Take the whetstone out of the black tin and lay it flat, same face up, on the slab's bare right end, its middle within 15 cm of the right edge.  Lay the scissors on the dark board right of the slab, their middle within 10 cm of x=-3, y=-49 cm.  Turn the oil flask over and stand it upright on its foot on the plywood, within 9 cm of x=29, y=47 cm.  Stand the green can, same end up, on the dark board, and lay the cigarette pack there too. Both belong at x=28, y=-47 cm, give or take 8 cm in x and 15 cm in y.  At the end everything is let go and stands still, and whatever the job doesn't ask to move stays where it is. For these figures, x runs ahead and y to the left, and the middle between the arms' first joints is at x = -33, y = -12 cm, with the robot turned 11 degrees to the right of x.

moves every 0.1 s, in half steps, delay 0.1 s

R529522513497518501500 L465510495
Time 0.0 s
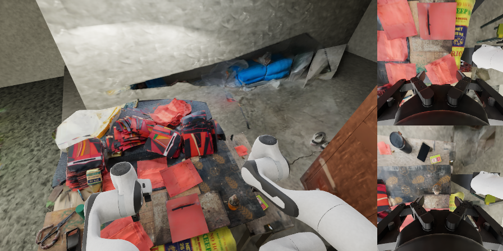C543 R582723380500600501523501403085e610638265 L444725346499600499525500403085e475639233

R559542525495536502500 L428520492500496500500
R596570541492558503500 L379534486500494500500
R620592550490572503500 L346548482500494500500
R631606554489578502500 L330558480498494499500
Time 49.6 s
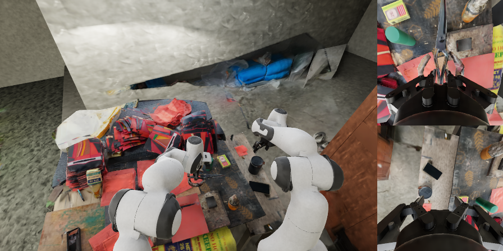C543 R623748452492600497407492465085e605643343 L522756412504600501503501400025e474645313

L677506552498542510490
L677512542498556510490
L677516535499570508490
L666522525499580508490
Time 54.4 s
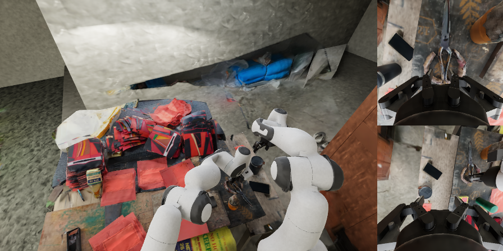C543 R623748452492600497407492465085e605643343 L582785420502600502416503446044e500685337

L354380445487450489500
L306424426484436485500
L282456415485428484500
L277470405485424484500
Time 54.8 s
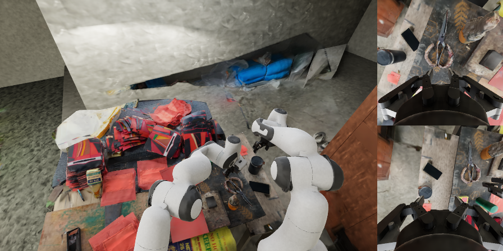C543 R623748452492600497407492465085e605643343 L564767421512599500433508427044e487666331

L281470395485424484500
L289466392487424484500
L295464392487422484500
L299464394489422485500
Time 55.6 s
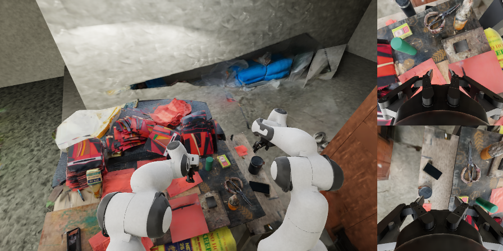C543 R623748452492600497407492465085e605643343 L509758409532595505499505400044e465640307

L306480413492432482500
L307488418492436482500
L312492420493438480500
L320498423492444476500
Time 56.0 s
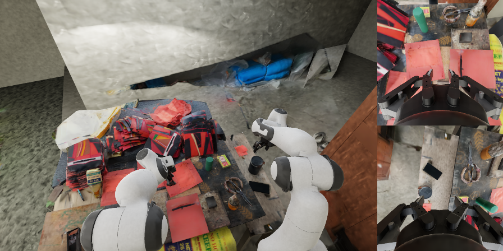C543 R623748452492600497407492465085e605643343 L474755403538591517537501407044e461635295

L326502428494446472500
L331508433495450468500
L334512441498454467500
L338518449500456466500
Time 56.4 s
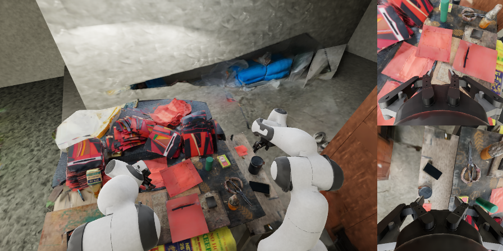C543 R623748452492600497407492465085e605643343 L447755397543587526559496419044e457634292

L340526460501460464500
L341528474503460463500
L337530483504462461500
L337530489506462462500
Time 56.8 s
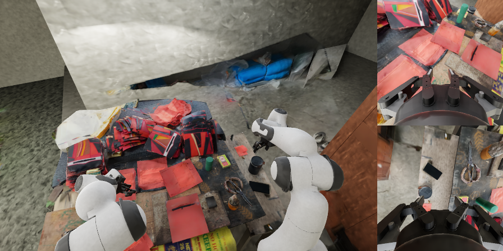C543 R623748452492600497407492465085e605643343 L419758391546580537574488434044e448636293

L336530493507462460500
L334530497509462460500
L332528498510462461500
L329528499510462461500
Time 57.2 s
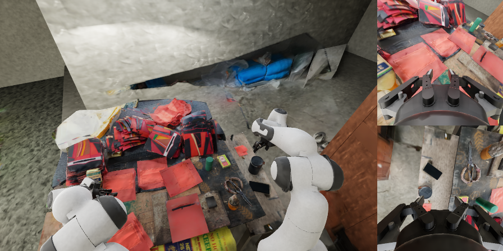C543 R623748452492600497407492465085e605643343 L392763388548573549584477450044e433643297

L328526501509460459500
L333532507509460459500
L335540512509462460500
L377562526506472466500
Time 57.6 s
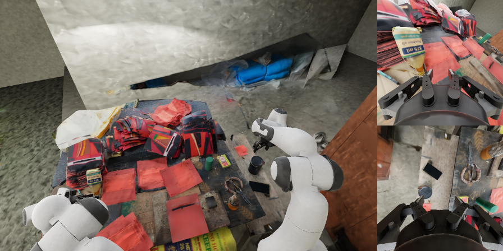C543 R623748452492600497407492465085e605643343 L361769385546563563589466469044e416657300

L416582536506480472500
L457576539506490479500
L482564540505494482500
L494530532506496485500
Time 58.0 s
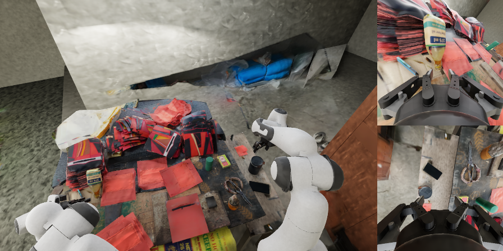C543 R623748452492600497407492465085e605643343 L350783387546560566588461474044e406670303

L500502523505496487500
L502484518504496489500
L504476512504496489500
L507476511504496489500
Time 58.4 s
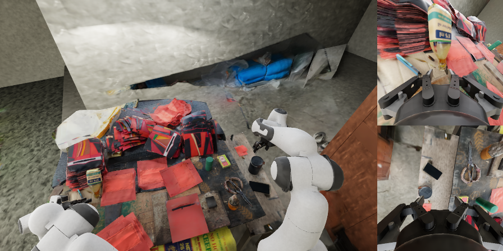C543 R623748452492600497407492465085e605643343 L349786389546559566588460474044e403674304

L510478508504496489500
L509482505504496491500
L506488502503496493500
L503490499
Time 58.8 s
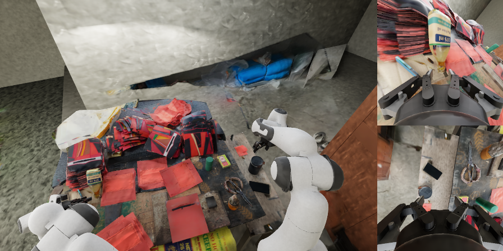C543 R623748452492600497407492465085e605643343 L350784391547556568587457475044e403674304

L501494496
L501496496
L503498497
L503498499
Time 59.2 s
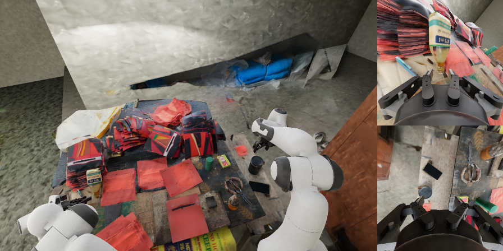C543 R623748452492600497407492465085e605643343 L349783391548555568586456475044e403674304

L504498500
L503498499
L503500497
hold
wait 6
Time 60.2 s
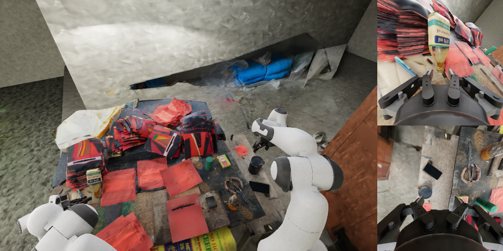C543 R623748452492600497407492465085e605643343 L350783390548555568586456475044e403674303

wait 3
L502514511
L506526524
L512536537
L516546547
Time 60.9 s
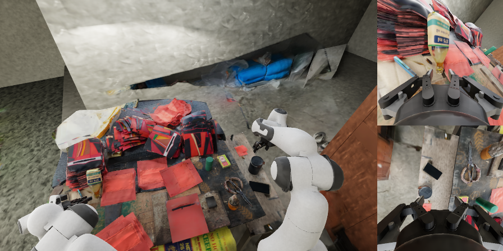C543 R623748452492600497407492465085e605643343 L351784391548555568586456475044e403674304

L521550553
L520552555
L514548552
L509542548
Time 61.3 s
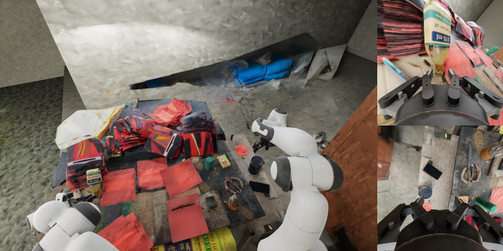C543 R623748452492600497407492465085e605643343 L356789397548555568586455476044e404676307

L501532537
L494522528
L490516520
L492514516
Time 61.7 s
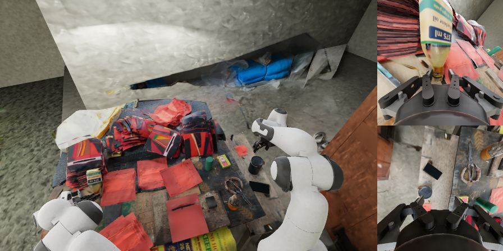C543 R623748452492600497407492465085e605643343 L358791399548556568586455476044e404677308

L492514514
L494514515
L495514513
L495514513
L495514513505500504460
L495514513505500504460
L495514513503500503460
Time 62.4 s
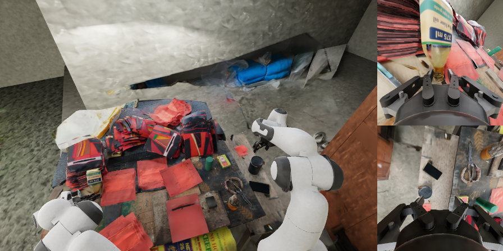C543 R623748452492600497407492465085e605643343 L357791400547555568586456476031e404677308

L498514512503500503470
L498512512501500503472
L498512512501500503472
L498512512501500503472
L498512512
L498512512
L498512512
L498512512
L498512512
L498512512
L498512512
L498512512
L498512512
L498512512
L498512512
L498512512
L498510510501500503516
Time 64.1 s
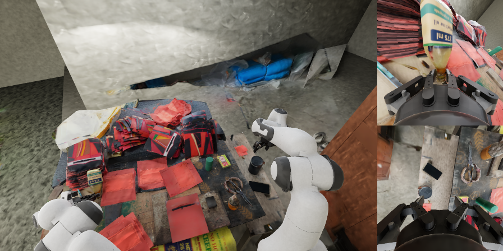C543 R623748452492600497407492465085e605643343 L357791400547555569586456476028e404677308

L501508509501500503516
L502510511501500503516
L505510510502500501509
L503506508
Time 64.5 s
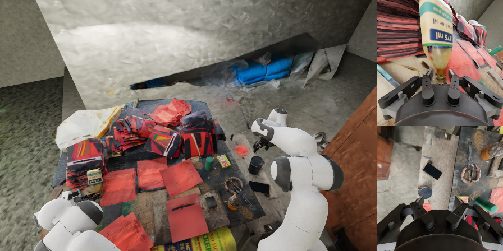C543 R623748452492600497407492465085e605643343 L358792401547555569587456476044e404678309

L502504505
hold
hold
hold
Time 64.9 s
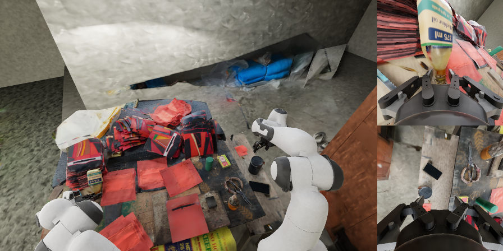C543 R623748452492600497407492465085e605643343 L359792402547555569587456475044e404678309

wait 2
L498502499499500502460
L498502499499500502460
L498500499500502500460
L500500500500502500469
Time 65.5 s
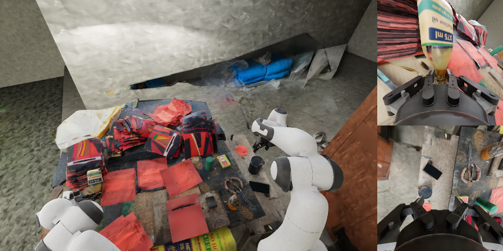C543 R623748452492600497407492465085e605643343 L359792402547555569587457476030e404678309

L500500500500502500472
L500500500500502500472
L500500500500502500472
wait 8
L505472487
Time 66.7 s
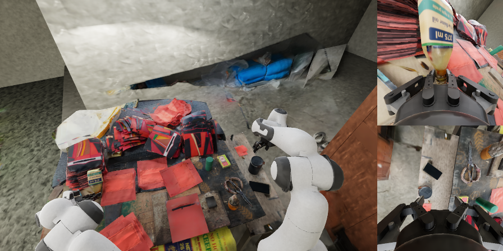C543 R623748452492600497407492465085e605643343 L359792402547555569587457475029e404678309

L510442474
L513408456496492481490
L515374437493486463490
L512366430489476440490
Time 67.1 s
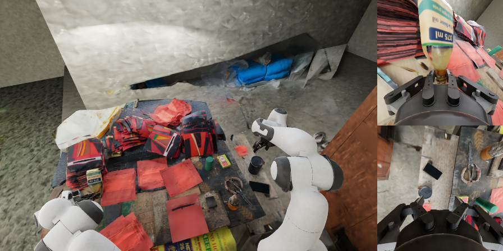C543 R623748452492600497407492465085e605643343 L358787399549553569585453476029e404676307

L508372428487470429490
L504390433486468420490
L503404441484466417490
L499412452485464415490
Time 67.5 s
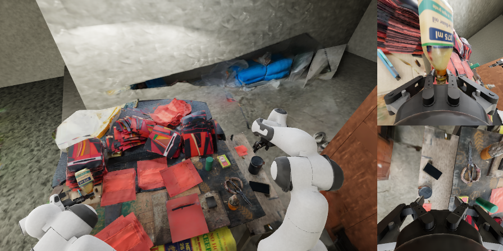C543 R623748452492600497407492465085e605643343 L357774391556541572569429488029e404671301

L494414459486464413490
L491416462486464413490
L486420463486464413490
L482426463488464414490
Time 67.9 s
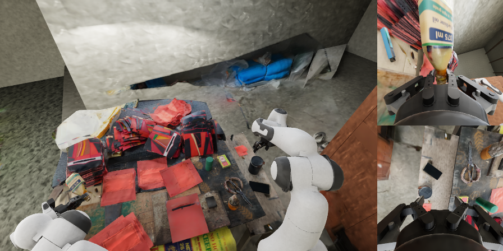C543 R623748452492600497407492465085e605643343 L354764384556523580531405505029e401671295

L480428462488464414490
L477430464488464412490
L476432463488466412490
L476432463488466412490
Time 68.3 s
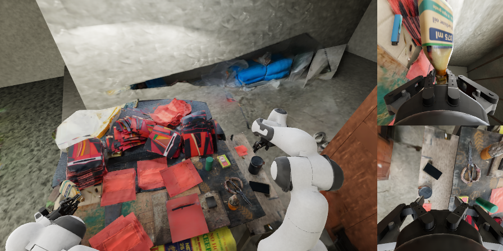C543 R623748452492600497407492465085e605643343 L349758379548507587490401514029e399671290

L476432461488466412490
L478432462488466412490
L480430462490466413490
L484434464490466413490
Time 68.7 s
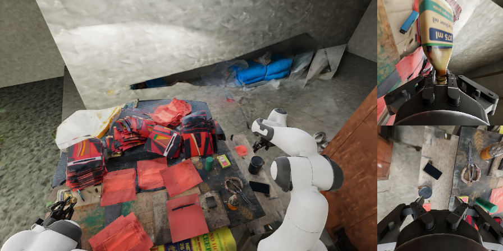C543 R623748452492600497407492465085e605643343 L343754375536498593455412516029e399670287

L486438465490466413490
L488448465488466412490
L489458468486464413490
L491476473484464413490
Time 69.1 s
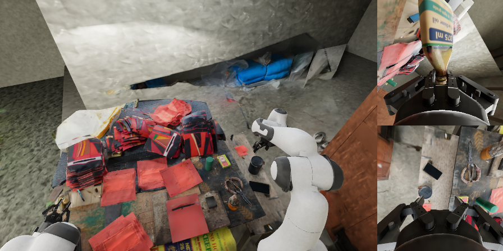C543 R623748452492600497407492465085e605643343 L338750370519491598422438510029e401665284

L493488478484464413490
L498500482487468416490
L502508484487470420490
L506506485491474434490
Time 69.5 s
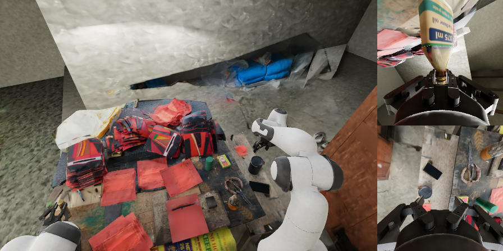C543 R623748452492600497407492465085e605643343 L334753368499495600403477498029e404661283

L509502488493478446490
L512490490495484462490
L514484492497488475490
L514478492498492482490
